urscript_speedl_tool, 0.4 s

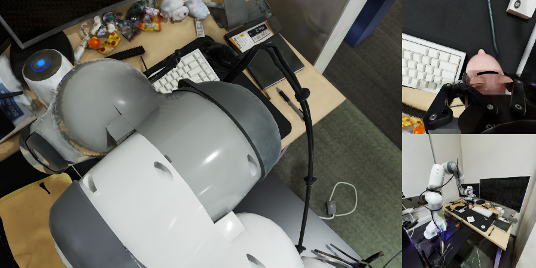R -272 879 334, -1 100 0, -63 0 -78, 75. Camera 936, 0 93 36, 100 0 0

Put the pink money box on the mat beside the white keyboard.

speedl(in_tool([0.000, -0.001, 0.000, 0.00, 0.00, 0.00]), a=5)
rq_move(153)
